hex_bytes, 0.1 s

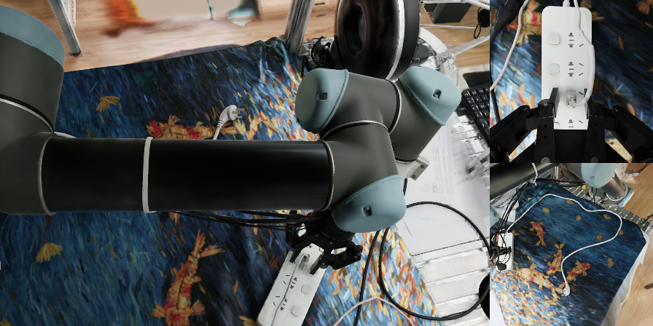R 168 761 193, -23 92 -32, -89 -6 46, 37. Camera 809, 7 89 45, 100 -8 0

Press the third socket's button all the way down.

7FB801811800800800951
